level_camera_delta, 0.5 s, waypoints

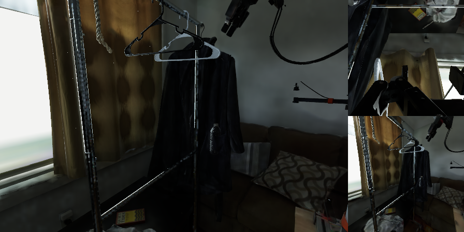R 205 -195 694, -45 84 32, -57 0 -82, 63. Camera 838, 0 19 98, 100 1 0

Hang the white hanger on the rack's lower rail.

R562492576499502499508
